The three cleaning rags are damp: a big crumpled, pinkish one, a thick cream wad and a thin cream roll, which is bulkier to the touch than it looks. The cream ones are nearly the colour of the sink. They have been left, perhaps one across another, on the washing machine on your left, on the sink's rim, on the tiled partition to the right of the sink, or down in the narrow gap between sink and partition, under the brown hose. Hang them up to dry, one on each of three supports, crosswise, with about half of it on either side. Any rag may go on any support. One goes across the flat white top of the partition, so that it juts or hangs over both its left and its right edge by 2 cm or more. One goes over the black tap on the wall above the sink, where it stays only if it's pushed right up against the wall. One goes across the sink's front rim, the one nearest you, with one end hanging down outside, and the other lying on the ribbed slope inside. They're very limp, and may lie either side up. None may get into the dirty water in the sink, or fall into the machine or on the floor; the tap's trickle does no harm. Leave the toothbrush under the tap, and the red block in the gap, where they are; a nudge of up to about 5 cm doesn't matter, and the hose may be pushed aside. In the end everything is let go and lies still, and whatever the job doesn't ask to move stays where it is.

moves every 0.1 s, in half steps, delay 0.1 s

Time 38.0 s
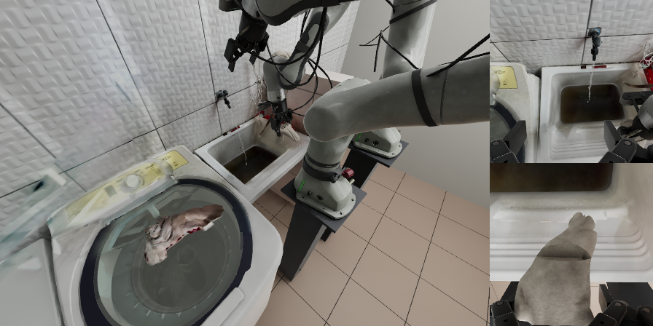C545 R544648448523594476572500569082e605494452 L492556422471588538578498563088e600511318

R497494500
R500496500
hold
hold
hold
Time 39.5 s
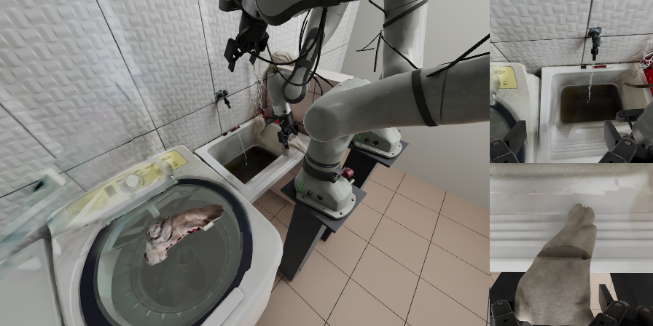C545 R557661435528591471572500569081e598499455 L492556422471588538578498563088e600511318

R530512471508500509490
R524522475511500512490
R513534485517500514490
R507538495520500517490
R498536506517500517490
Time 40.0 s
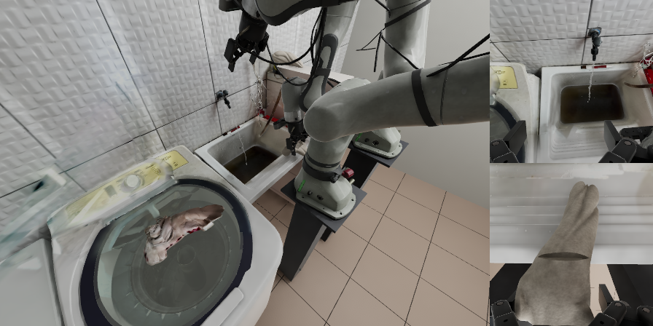C545 R562667429517597483572500569081e596499449 L492556422471588538578498563088e600511318

R499532504512500513490
R498524506511500509490
R497514503508500506490
R500512500506500505490
R500514506508500506490
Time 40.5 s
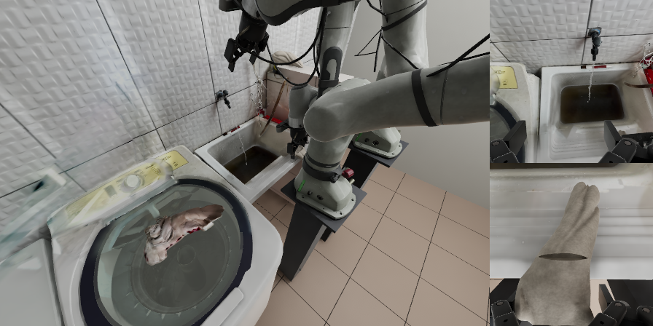C545 R561671430510599489573500569081e591502444 L492556422471588538578498563088e600511318

R500518506508500506490
R500518500508500506490
R500516503508500506490
R499510504506500505490
R500504500
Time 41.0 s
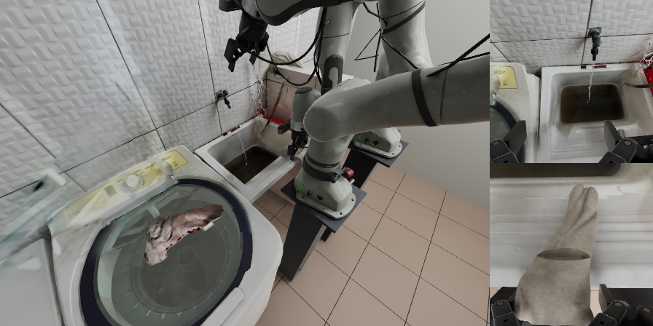C545 R561675430505600495573500569081e588504440 L492556422471588538578498563088e600511318

hold
R499500504
hold
hold
R502500501500498500514
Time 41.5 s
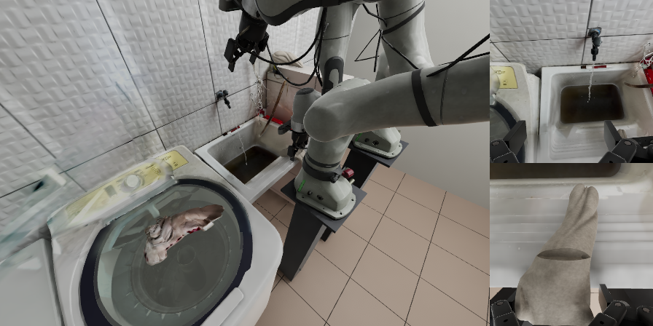C545 R561675430505600495573500569081e587505439 L492556422471588538578498563088e600511318

R502500501500498500507
R502500501500500500507
hold
hold
hold
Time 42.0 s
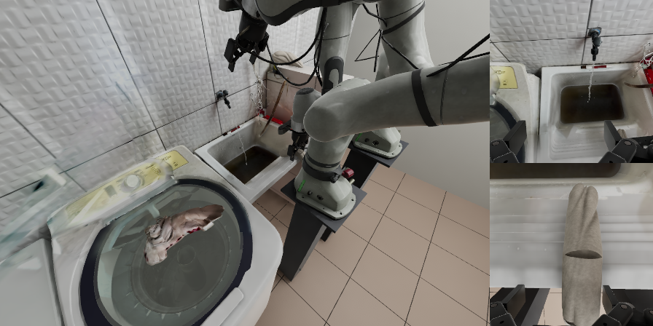C545 R561675431505600495572500569088e587505439 L492556422471588538578498563088e600511318

hold
hold
hold
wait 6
R500472500
R500442500
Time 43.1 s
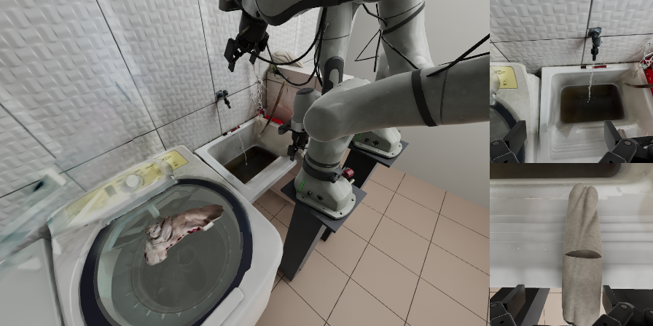C545 R561674431504600495572500569088e591502439 L492556422471588538578498563088e600511318

R503422500
R504424498
R500430503
R496424507
R490408518
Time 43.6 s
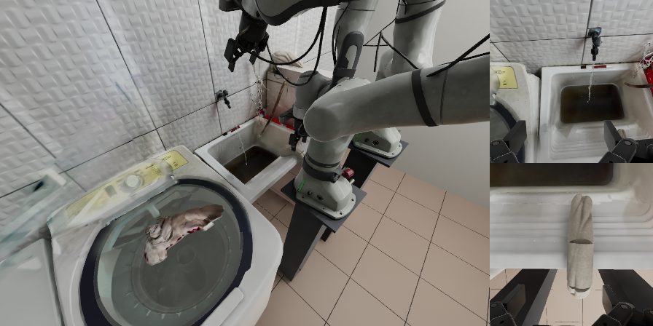C545 R560654432504600496572500569088e612490435 L492556422471588538578498563088e600511318

R483396523
R479392527
R479394527
R489440517
R497484503
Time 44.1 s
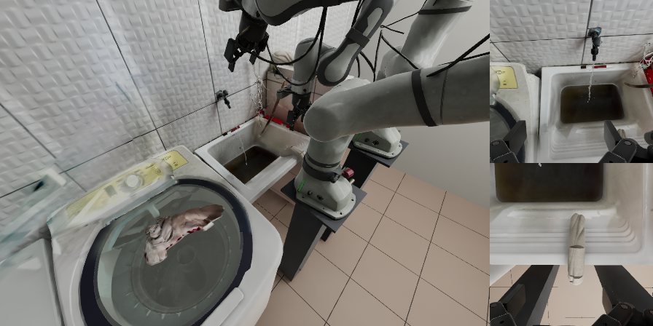C545 R556628438504600496573500569088e636483430 L492556422471588538578498563088e600511318

R501512496
R497506497
R497498497
R498498496
hold
hold
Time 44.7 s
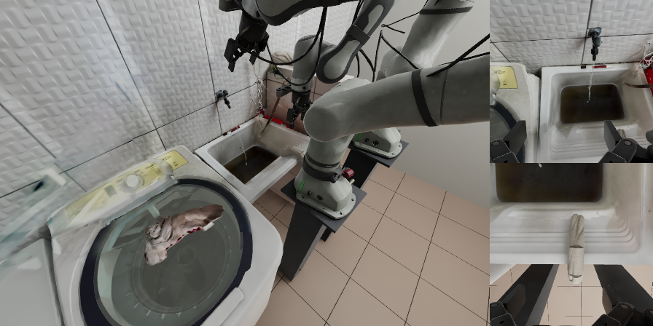C545 R556630438505600496572500569088e637483430 L492556422471588538578498563088e600511318

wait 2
R494494508e502500501
R475480529499498504500e502500504
R452460562498496509500e503500508
R440440598498494514500e505500512
R434420630500492516500e508500515
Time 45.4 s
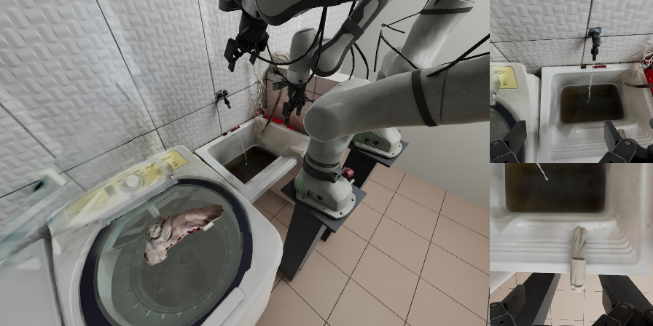C545 R545620453496600495570507571088e639483432 L492556422471588538578498563088e600511318

R442404661503492518500e511500515
R458390688507490519500e513500516
R484380710511490518500e515500516
R515374717515492516500e517500514
R546370718517492514500e518500513
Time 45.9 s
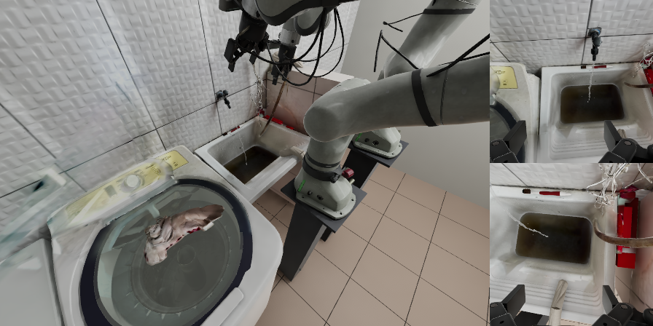C545 R540588506479598504563511577088e643483435 L492556422471588538578498563088e600511318

R573376707519494511500e521500510
R594384685520496507500e518500507
R601398656519496503500e515500505
R596416621514496502500e513500503
R579438589512498502500e510500503
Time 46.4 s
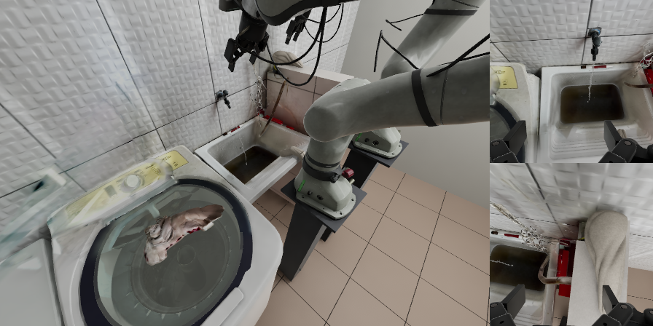C545 R563562546473595518560503580088e647483436 L492556422471588538578498563088e600511318

R546466547508498499500e506500500
R517492514e500500500
hold
R499504502
R500504503
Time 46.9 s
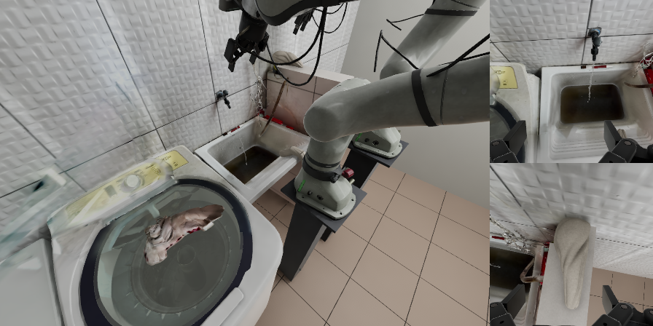C545 R568558552472594520559500581088e648483437 L492556422471588538578498563088e600511318

R500504503
hold
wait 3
L494500498498496499500e499494504
L479502490497488495500e494480519
L457502479495476488500e486458541
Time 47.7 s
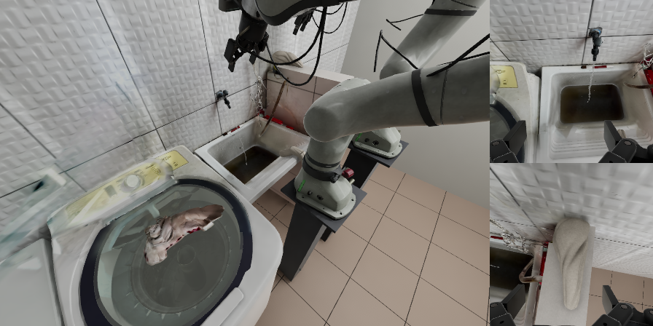C545 R568558552473594521559500580088e648483437 L489557421472589536573496568088e598506323

L434504470493466484500e475440563
L414508459490456481500e461430577
L402516448487448478500e446426588
L391524434487442476500e427426595
L385532423487436476500e410434597
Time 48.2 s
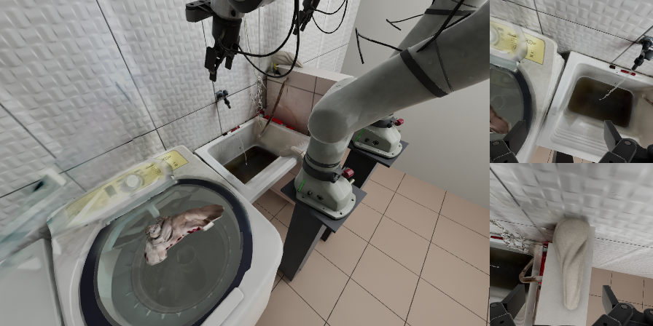C545 R568558552473594521559500580088e648483437 L465562407478596515533492594088e584492341

L382542407485432474500e394444594
L385552397482432474500e379458586
L392560387483434477500e370472576
L402566380481436479500e369488559
L418570380483440480500e373502544
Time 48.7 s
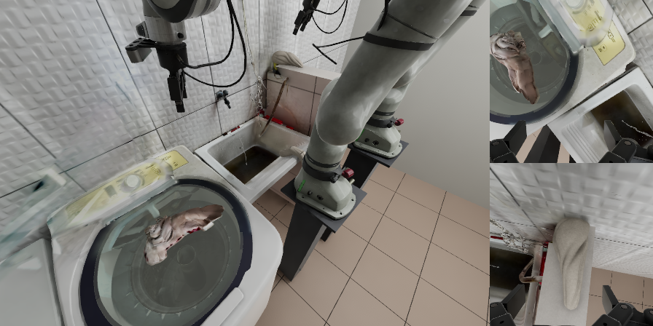C545 R568558552473594521559500580088e648483437 L438578377498600492470506595088e555484359

L433570385483444483500e378512533
L448566395485452484500e394518520
L465554412486462488500e414520508
L475538437489472491500e436518504
L487522463494486495500e465512501
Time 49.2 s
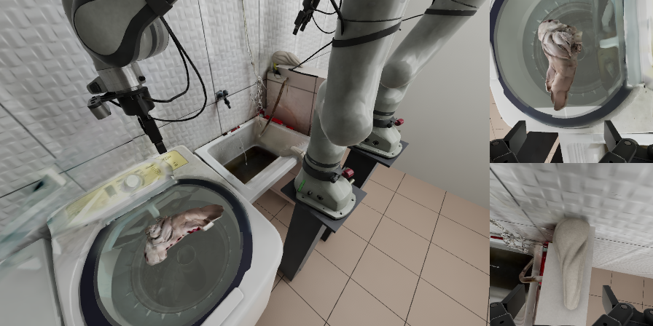C545 R568558552473594521559500580088e648483437 L428593355513598483441521578088e534486364

L496506486e487504500
hold
hold
hold
hold
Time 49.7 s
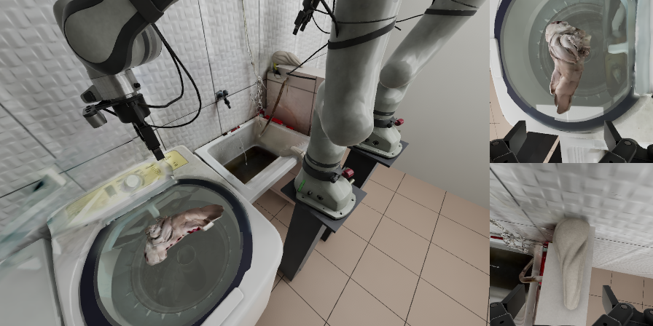C545 R568558552473594521559500580088e646483439 L427594353514597483440522576088e531487364

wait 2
R502524510485500503500
R504548520469498505500
R505562531462496507500
R498554530464496509500
R496548517467496508500
R499548517467496508500
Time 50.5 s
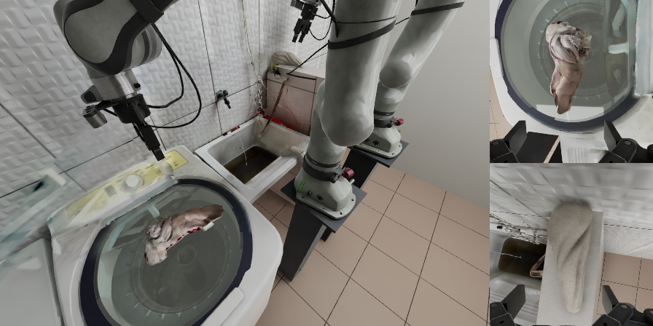C545 R570574557467594489558529576088e634486453 L427594353514597483440522576088e531487364

R492548509480498504500
R483544501493498502500
R477538491
R481538489
R490528497
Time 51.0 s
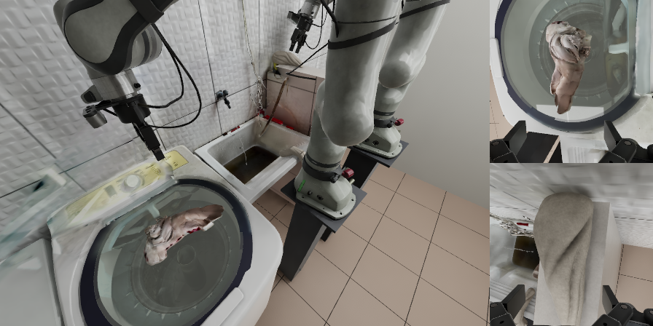C545 R567586557467593483557534575088e627489460 L427594353514597483440522576088e531487364

R490520497
R488516495
R488520495
R490518497
R491510498
